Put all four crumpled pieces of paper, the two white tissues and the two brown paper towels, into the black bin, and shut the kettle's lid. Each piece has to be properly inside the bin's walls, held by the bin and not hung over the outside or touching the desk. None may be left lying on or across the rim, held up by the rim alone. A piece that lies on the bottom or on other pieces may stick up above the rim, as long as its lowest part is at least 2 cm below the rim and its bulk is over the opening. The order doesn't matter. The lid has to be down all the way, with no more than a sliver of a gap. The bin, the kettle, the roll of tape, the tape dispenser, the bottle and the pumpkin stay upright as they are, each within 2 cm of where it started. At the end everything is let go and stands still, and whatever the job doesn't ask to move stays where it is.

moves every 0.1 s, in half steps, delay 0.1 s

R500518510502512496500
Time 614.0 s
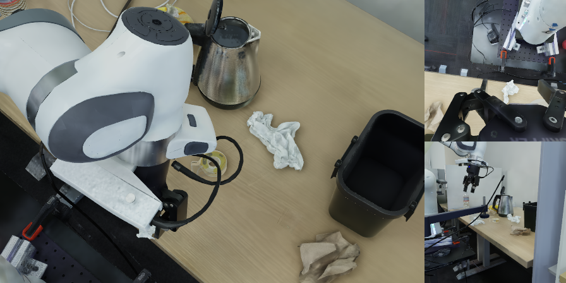C561 R470685319483595475415498553088e386592269

R501536520504524494500
R501554528506538490500
R501556530505548486500
R501556532507556484493
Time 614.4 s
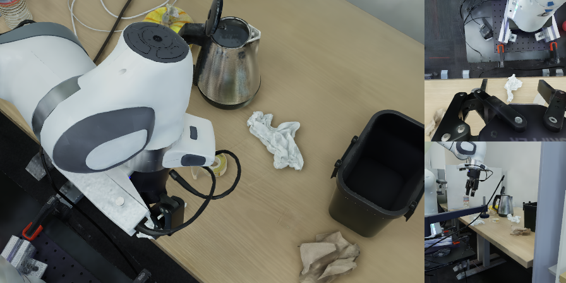C561 R470691322483597480426500567088e386591271

R499556532507560482493
R503556530507562482493
R501556530507562482500
R501558530509558484500
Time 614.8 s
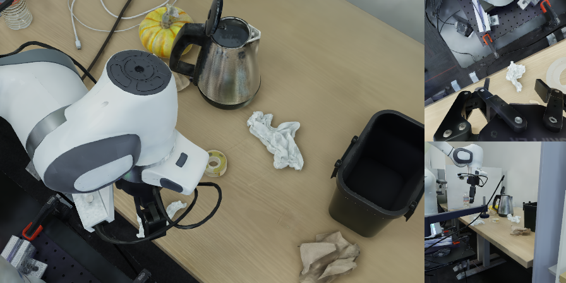C561 R471703330490599493467504594080e383591275

R501558530507552484500
R503552528505540488500
R503546526504530492500
R503524514502516496500
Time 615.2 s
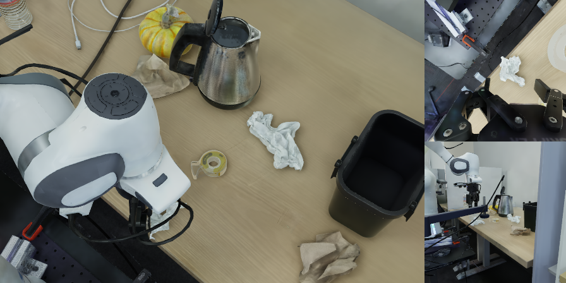C561 R471713335498600499499501600079e384589279

R500508504
R500496500
hold
hold
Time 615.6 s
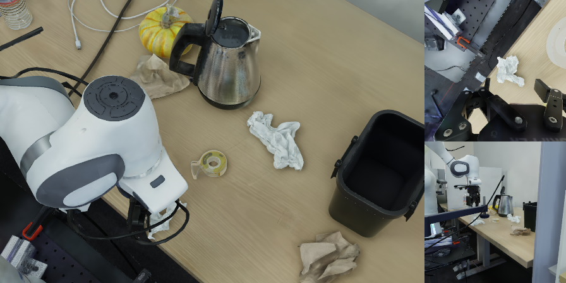C561 R471716337500600500506500600079e387587282

hold
R500520500
R500542500500504500500
R506562504498504502500
R504540502502502496500
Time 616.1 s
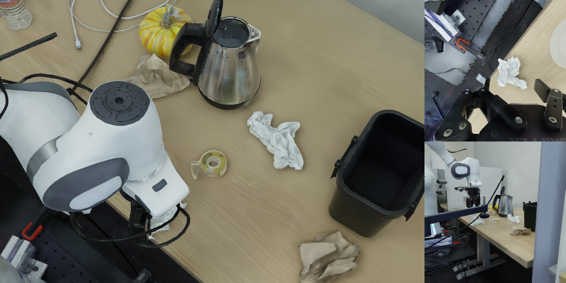C561 R471721336498600499507501600079e392586283

R502536500504502496500e613514391
R498538498504502496500e619520381
R492564496e635510424
R492578498e628500488
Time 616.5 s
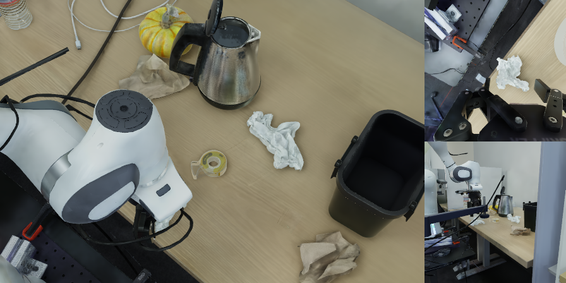C561 R472726337499600499508501600079e404584281

R498572500e604492537
R502548500e562492547
R506520502
R502504502502500500460
